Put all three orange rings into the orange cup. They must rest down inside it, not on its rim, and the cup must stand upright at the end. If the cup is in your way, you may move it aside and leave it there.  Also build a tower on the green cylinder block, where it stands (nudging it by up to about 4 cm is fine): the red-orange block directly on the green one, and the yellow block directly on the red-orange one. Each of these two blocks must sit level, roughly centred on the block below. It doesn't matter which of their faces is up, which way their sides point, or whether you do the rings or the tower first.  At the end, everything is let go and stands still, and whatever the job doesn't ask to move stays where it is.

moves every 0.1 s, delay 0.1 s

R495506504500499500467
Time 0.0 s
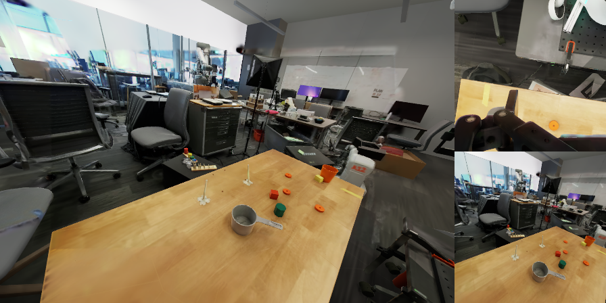C527 R648488335533593486436512424088e685425242

R490513508500499501467
R476531514500497502471
R464547519500495503481
R451563522500493504490
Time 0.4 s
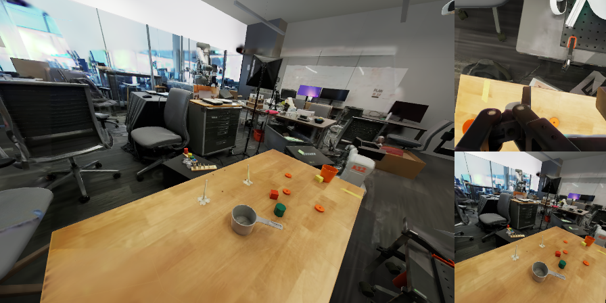C527 R646492337532594488437512423061e683424244

R445572524499492505500
R442576525499492506500
R441577525500491507500
R441576525500490508500
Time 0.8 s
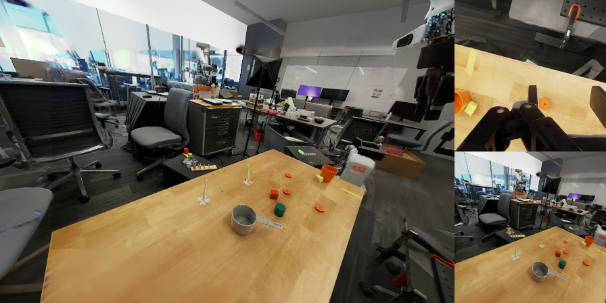C527 R628516346528596492446509417055e676421256

R441575525500489508500
R441574525499487509500
R442574526499486509500
R442575527499486509500
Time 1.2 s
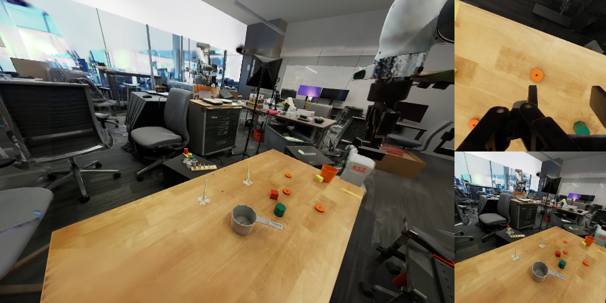C527 R612538353520598497455506411055e664421270

R441575528499486509500
R440575530499486509500
R438575532499486509500
R437576533499487508500
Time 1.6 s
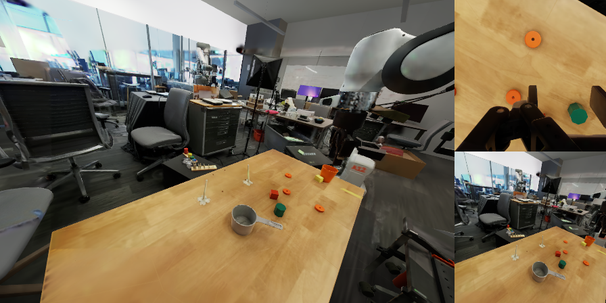C527 R596560360511599499468503405055e650426286

R437577534499487508500
R436578534499488507500
R436579535499489507500
R442574533499492506500
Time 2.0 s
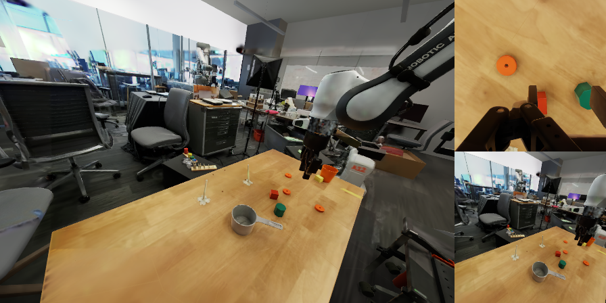C527 R582579366505600501478502402055e637436300

R448568530499493505500
R464553523499496504500
R476539516499497503500
R485522511500499503500
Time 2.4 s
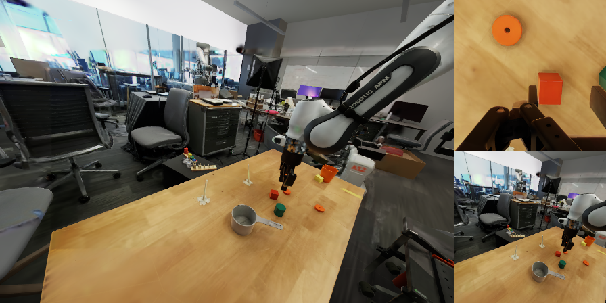C527 R569600373502600500484500401055e626452312

R490508508
R492500506
R493497505
R494498504
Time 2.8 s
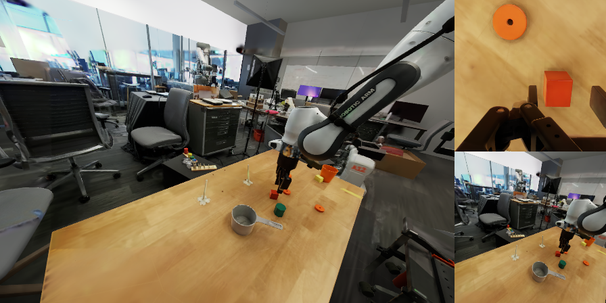C527 R568603374502600501484501401055e624455314

R494498503
R496499502
R497500501
hold
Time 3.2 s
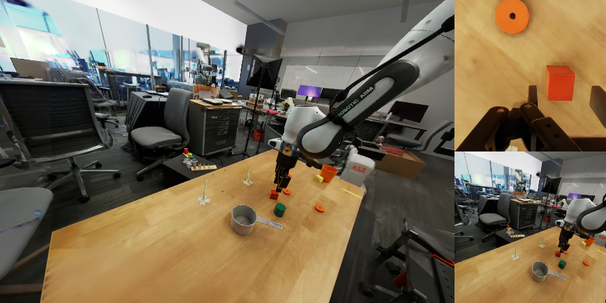C527 R567602375500600500485500401055e624455314

hold
hold
R498507500
R496513501
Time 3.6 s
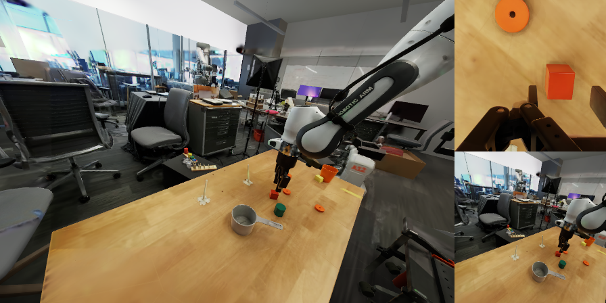C527 R567603374500600500485500401055e624456314

R495524501500502500500
R496533501
R498532500
R499527499
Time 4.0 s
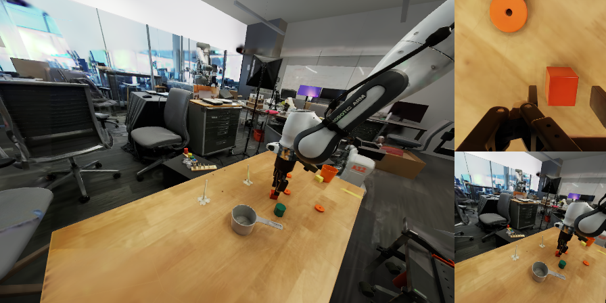C527 R566608374500600500484500401055e623459316

R499516500
R498506501
R498500502
R498498502
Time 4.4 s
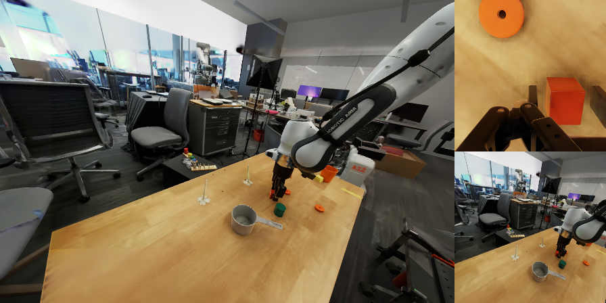C527 R566614374499600499484499401055e621464318

R499498501
hold
hold
R502500499
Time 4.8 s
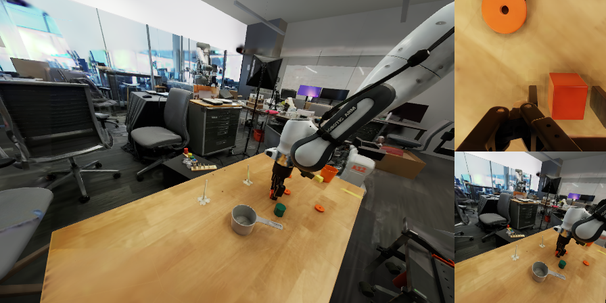C527 R566614374499600500484500401055e621464318

R502500499500501499460
R503500500500500499460
R503500500500500499460
R503500500500500499460
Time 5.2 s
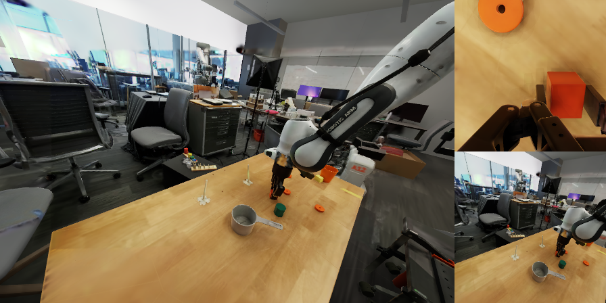C527 R565614374499600500483500402037e621464318

R504494498500500499467
R505488496500500499472
R505471491500500499472
R505454487500500499472
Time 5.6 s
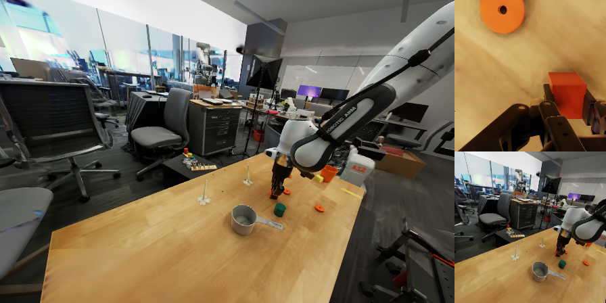C527 R565613374499600500482500402028e621463317

R505446466499508499490
R506445447499516499490
R506456437498520498490
R506467434498520498490
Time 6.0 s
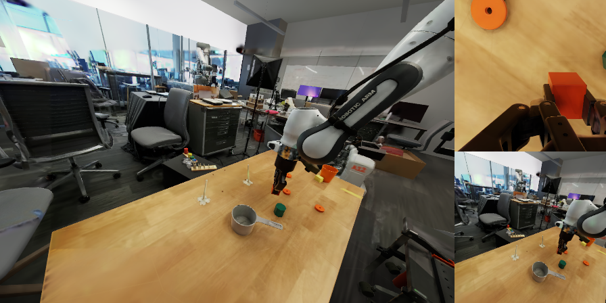C527 R564601366499600502471501404028e622453310

R507478448498515499490
R508485462499510500490
R509490480499506500490
R509492491500503501490
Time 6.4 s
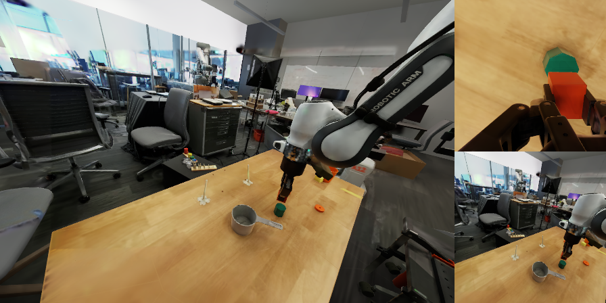C527 R563597353501600500459500409028e623447302

R507494497
R505494498
R503494497
R502494496
